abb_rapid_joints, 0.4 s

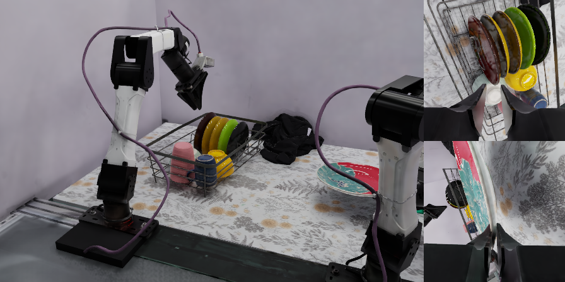R joints -33 78 23 -1 -55 40, 266 -296 82, 71 52 -48, -39 -28 -88, 6. L joints 6 118 118 -68 28 20, 448 283 197, 38 -44 -81, -40 -87 28, 22. Camera -684 -224 579, 86 35 -38, 37 -93 0
T_ROB_R: MoveAbsJ [-32.9,77.5,23.3,-1.3,-55.0,40.4], vmax, fine, tool0;
T_ROB_R: g_MoveTo 6.3;
T_ROB_L: MoveAbsJ [5.7,117.6,117.7,-68.1,28.1,20.4], vmax, fine, tool0;
T_ROB_L: g_MoveTo 22.0;

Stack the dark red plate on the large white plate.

T_ROB_R: g_MoveTo 0.0;
T_ROB_L: MoveAbsJ [5.9,119.5,117.2,-71.2,30.2,19.3], vmax, fine, tool0;
T_ROB_L: g_MoveTo 21.5;
